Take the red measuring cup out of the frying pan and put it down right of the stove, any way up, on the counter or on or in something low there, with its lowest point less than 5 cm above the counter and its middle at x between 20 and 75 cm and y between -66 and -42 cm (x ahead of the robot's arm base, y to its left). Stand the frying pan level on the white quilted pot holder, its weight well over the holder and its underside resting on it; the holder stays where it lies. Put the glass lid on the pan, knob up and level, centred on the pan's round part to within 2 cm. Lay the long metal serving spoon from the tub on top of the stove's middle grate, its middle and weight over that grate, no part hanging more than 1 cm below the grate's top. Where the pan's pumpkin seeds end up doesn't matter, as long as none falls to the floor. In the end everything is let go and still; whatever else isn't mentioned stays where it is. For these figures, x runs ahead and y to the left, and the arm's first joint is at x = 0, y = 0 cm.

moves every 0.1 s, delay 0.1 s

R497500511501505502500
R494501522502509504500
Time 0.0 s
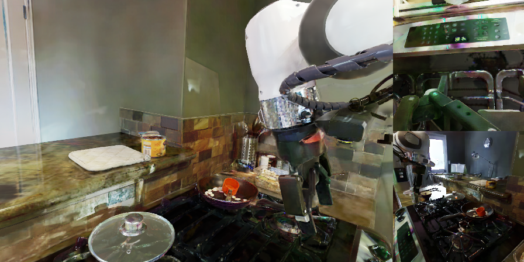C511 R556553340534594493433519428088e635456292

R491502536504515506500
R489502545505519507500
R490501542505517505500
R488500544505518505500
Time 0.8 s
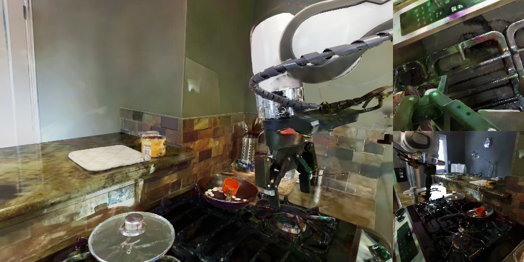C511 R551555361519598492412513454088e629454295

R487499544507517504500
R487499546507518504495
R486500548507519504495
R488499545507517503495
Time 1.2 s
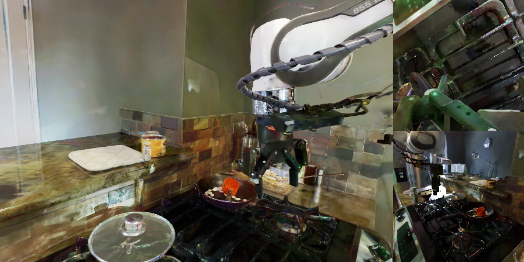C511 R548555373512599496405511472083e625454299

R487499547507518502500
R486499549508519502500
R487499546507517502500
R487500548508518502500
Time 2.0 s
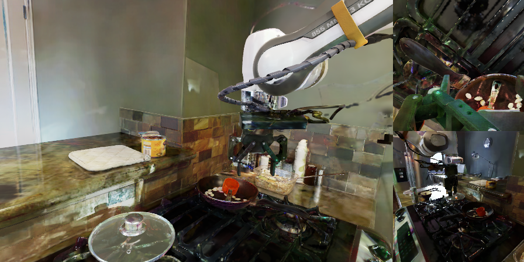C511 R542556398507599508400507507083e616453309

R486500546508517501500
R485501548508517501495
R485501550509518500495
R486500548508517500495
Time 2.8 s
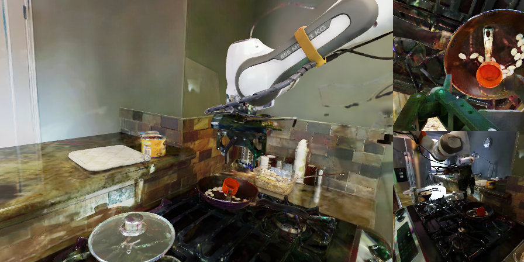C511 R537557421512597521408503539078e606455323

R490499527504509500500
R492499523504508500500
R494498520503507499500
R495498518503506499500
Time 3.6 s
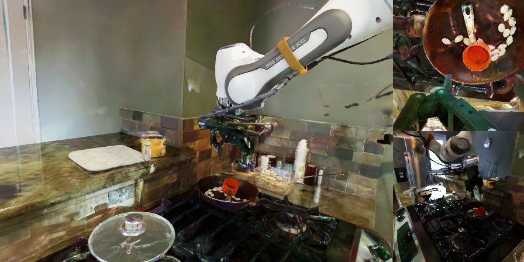C511 R533557431514596526413499549078e602457330

R499498510501504498500
R500498507500503498500
R501497505
R501497504
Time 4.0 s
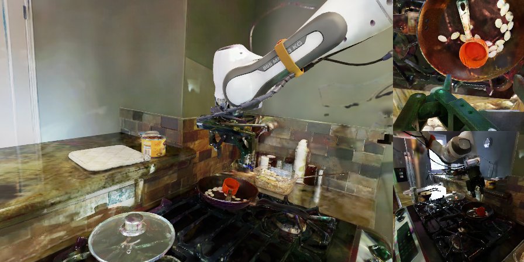C511 R533558432515595526414499551078e601457332

R501497504
R501497503
R500498503
R500499502
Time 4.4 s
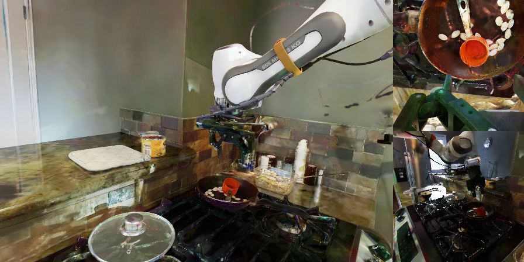C511 R533557433516595526415500552078e601458332

hold
hold
hold
hold
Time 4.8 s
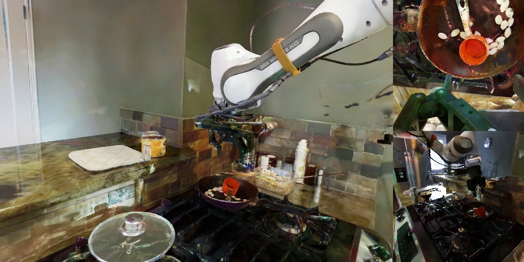C511 R533557434517595526415501552078e600458333

hold
R501512501
R502525504
R503539506
R503548508
R503551508
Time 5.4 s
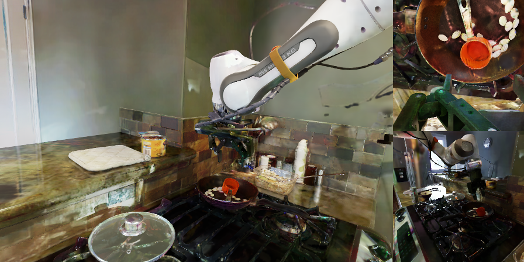C511 R534565435518595525415503553078e599460336

R504549508
R504545508502499503500
R504537508502499503500
R504531507
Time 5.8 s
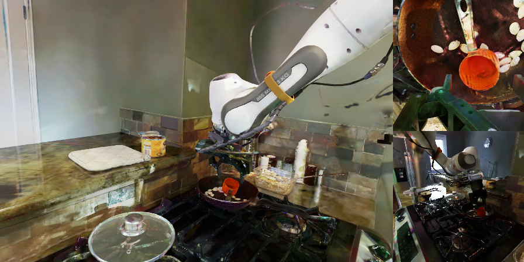C511 R535579437518595525415502553078e596463342

R503519504
R502510502
R501503500
hold
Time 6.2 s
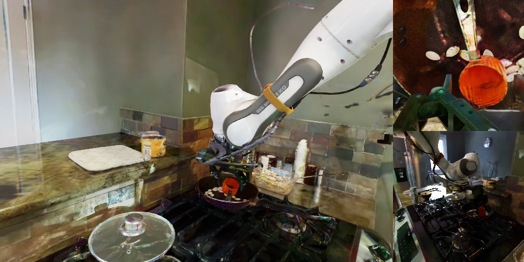C511 R536584439518595525415502553078e595464345

R500500499501499502460
R501500498501499501460
R502500497501500501460
R502499497501500500460
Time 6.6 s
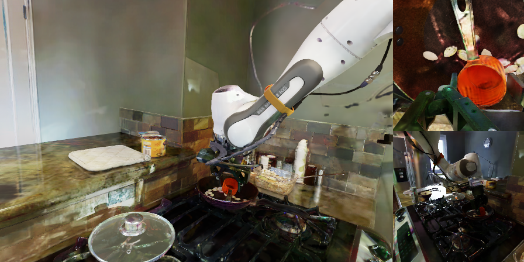C511 R536584439516595526415500552058e595464345

R501498497500500500460
R501498497500500500460
R500498498500500500460
R500498499
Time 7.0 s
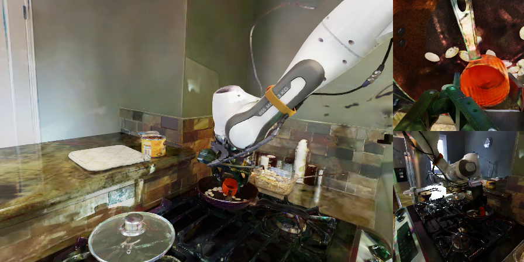C511 R536584439516595526415500552058e595464344

hold
hold
hold
R501490501
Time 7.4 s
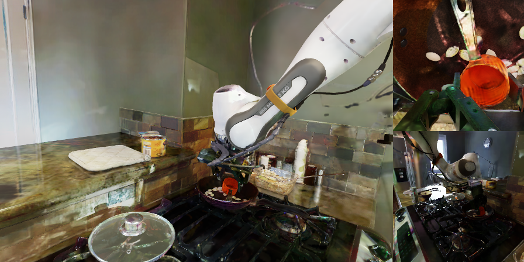C511 R536583439516595527415500552058e596463343

R502481502
R503465504
R505453504
R505453503
R504458503497499499490
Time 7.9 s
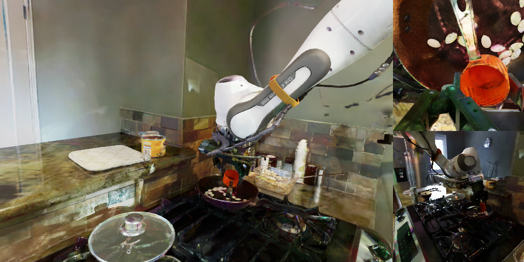C511 R537572440515595529416498554058e598461340

R503474502497498499490
R502488501497498498490
R501498501496498498490
R500501501496498498490
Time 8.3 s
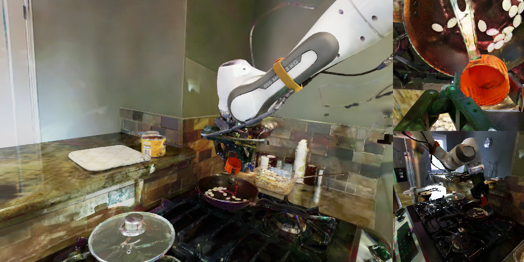C511 R538566440516594529416497554058e600459336

R500501502496498499490
R499501502497498499490
R498501503497498499490
R498501503
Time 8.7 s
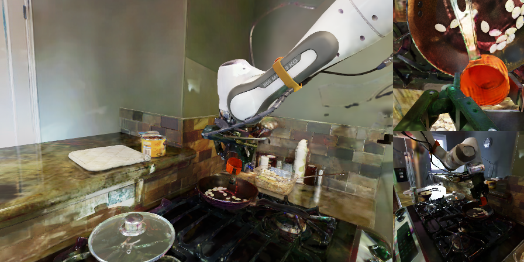C511 R538565440516595527415499553058e600460337

R497502503
R497502502
R498502501
hold
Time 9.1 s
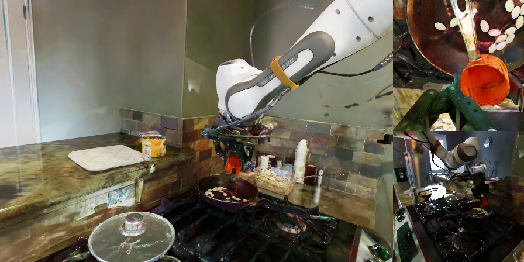C511 R538566441516595526415500552058e599460338

hold
hold
hold
R515500500500498500490
R528500500500496500490
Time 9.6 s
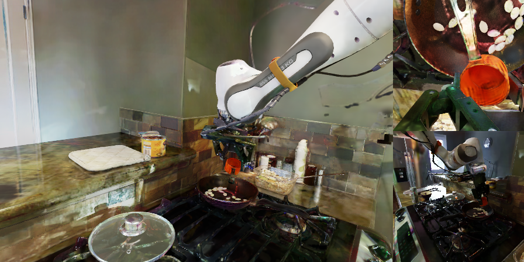C511 R538566441516595526414501552058e599460338

R542501499501494500490
R550500497501493501490
R554500495502492502490
R540498492502494502490
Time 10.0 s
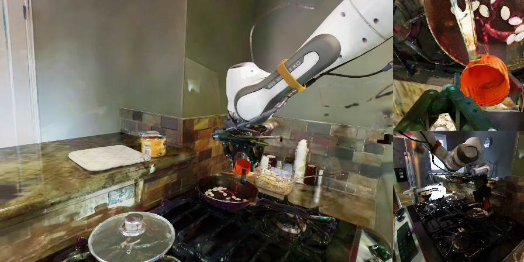C511 R550567443516595525412503547058e602459336

R540498490502494502490
R540498490502493502490
R545499491502492502490
R537499492502493503490
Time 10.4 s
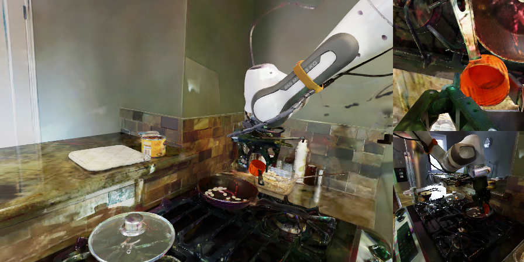C511 R562567443515595526409503541058e607457332

R539499492502493503490
R540499491502492502490
R545500491503492502490
R535499491503494502490
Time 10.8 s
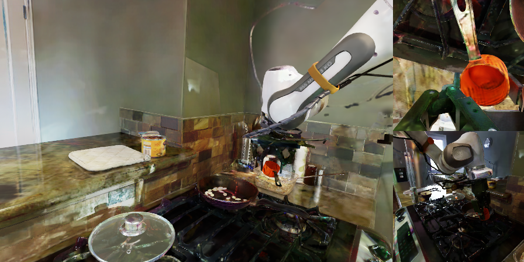C511 R573568444513596527406503535058e610455329

R537499491503494502490
R538499491502493503490
R544499492502492503490
R535499493502493502490
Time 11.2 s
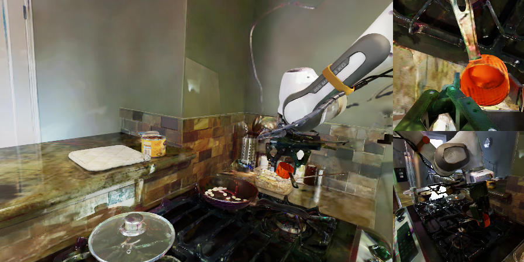C511 R585568443511596527405502530058e613454326

R536499493503493502490
R536499492503493502490
R542500492503492502490
R533499492503494502490
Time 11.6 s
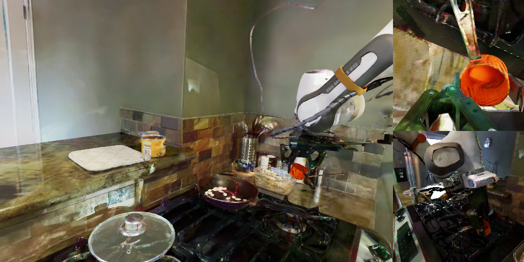C511 R597569444509596527403502523058e616454324

R535499492503493502490
R536499493503493502490
R541500493503492502490
R533499493503494502490
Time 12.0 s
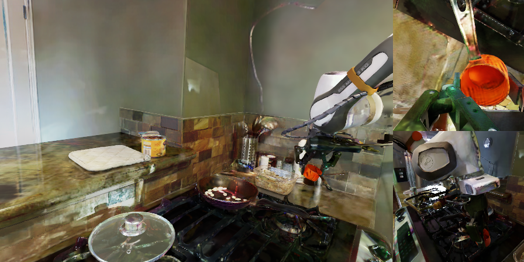C511 R609569444507596528402502517058e619453322

R534500493503494502490
R535501494503493502490
R540502495503492502490
R531501495503494502490
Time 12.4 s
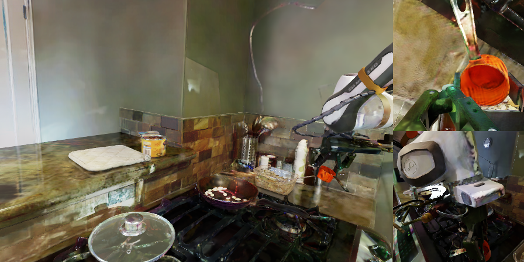C511 R621570444504596528401501511058e621453322

R531507496503494501490
R531514498503494501490
R536520499503494501490
R528518500503496500490
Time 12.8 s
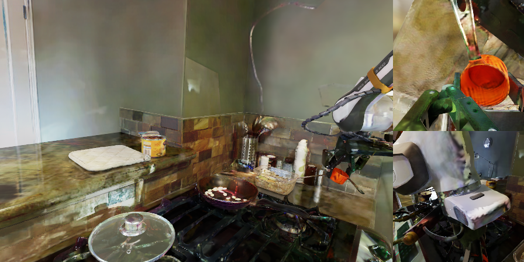C511 R631572443501596528400500505058e622454323

R521527503503497500490
R513536505503498499490
R511543507503498499490
R510537506
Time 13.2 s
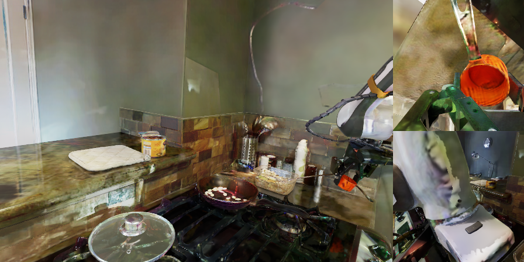C511 R636580444499596529400498502058e621455329

R509535505
R509529506
R507525507
R507521508502500498490
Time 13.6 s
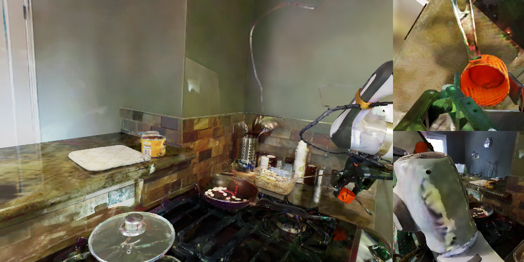C511 R638590444499596529400498502058e618457338

R507518507502500498490
R508512506502501498490
R509509505503501498490
R509508504503501497490
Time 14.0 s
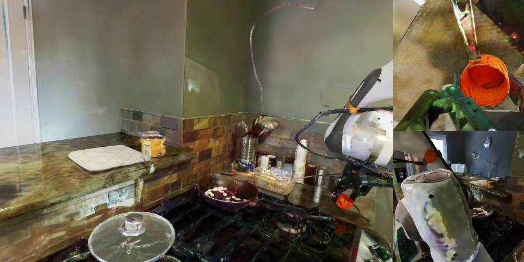C511 R637595445498596528400498501058e616460343

R508508504503501497490
R508509503502501497490
R508509503502501498490
R508507503502501498490
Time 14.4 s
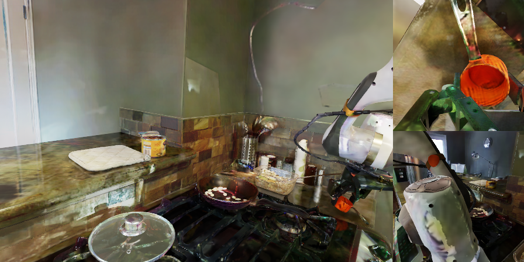C511 R637598445498596528400498501058e616461345

R509504503503501498521
R508501503503501497521
R508499503503501497521
R508499502503501497514
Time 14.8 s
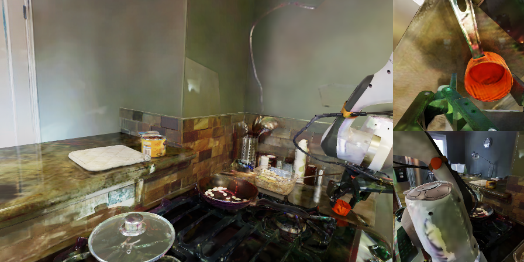C511 R638599446498596529400498501075e616461347

R507499502502501497500
R506500500
R504500498
R503500498
